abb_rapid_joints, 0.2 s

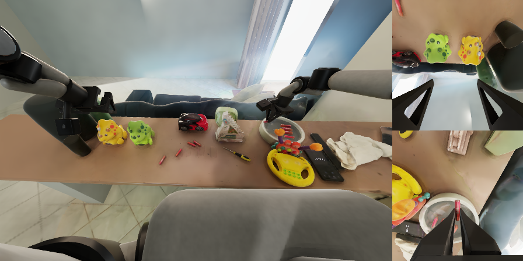R joints -71 60 -71 -85 2 -3 -72, 508 -292 96, -3 11 -99, 96 27 0, 9. L joints -93 91 -81 -105 -75 -54 -10, 408 387 228, 46 2 -89, -3 100 1, 90. Torso joints 709. Base. Camera 64 61 491, 69 -1 -73, 0 -100 0
T_ROB_R: MoveAbsJ [-70.7,60.1,-70.8,-84.6,2.1,-3.1,-71.8], vmax, fine, tool0;
T_ROB_R: g_MoveTo 9.3;
T_ROB_L: MoveAbsJ [-92.5,91.1,-81.5,-105.3,-75.1,-53.6,-10.0], vmax, fine, tool0;
T_ROB_L: g_MoveTo 89.9;
Set_torso [708.9];
Set_base [0.0,0.0,0.0];

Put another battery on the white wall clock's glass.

T_ROB_R: MoveAbsJ [-69.0,58.4,-68.1,-79.1,4.1,0.6,-72.2], vmax, fine, tool0;
T_ROB_R: g_MoveTo 0.0;
T_ROB_L: g_MoveTo 90.0;
